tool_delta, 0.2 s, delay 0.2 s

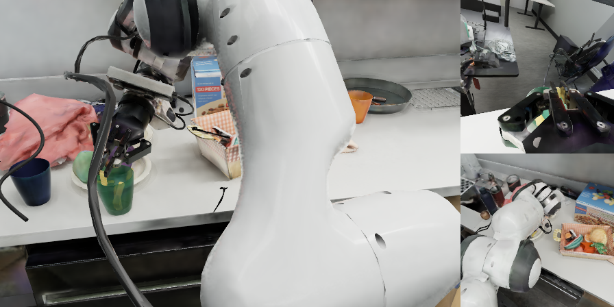R -243 422 689, -28 42 -87, -94 -30 16, 13. Camera 727, 0 49 87, 100 0 0

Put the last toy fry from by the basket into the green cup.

R492494506501497498515
